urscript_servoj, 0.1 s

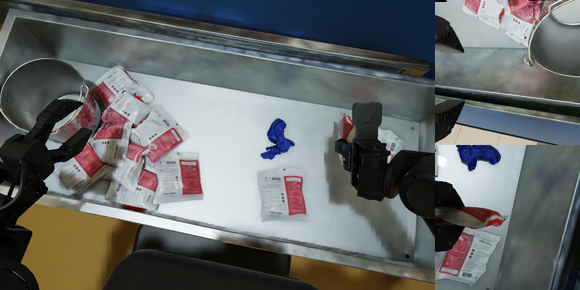R joints -10 -55 25 -117 -91 56 -56, 423 -295 199, 46 -10 -88, 16 -97 19, 20. L joints 58 20 35 -146 139 6 34, 324 337 341, 81 -23 -54, 57 9 82, 69. Camera 159 3 991, 24 5 -97, 19 -98 0
servoj([-0.1698, -0.9538, 0.4382, -2.0384, -1.5799, 0.9762, -0.9721]) # right
rq_move(208) # right
servoj([1.0068, 0.3406, 0.6054, -2.5560, 2.4293, 0.1101, 0.5966]) # left
rq_move(91) # left

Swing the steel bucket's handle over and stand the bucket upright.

servoj([-0.2405, -0.9319, 0.5262, -2.0104, -1.4767, 1.0666, -1.0003]) # right
rq_move(255) # right
servoj([1.0269, 0.3116, 0.6390, -2.5820, 2.4046, 0.0385, 0.6397]) # left
rq_move(90) # left
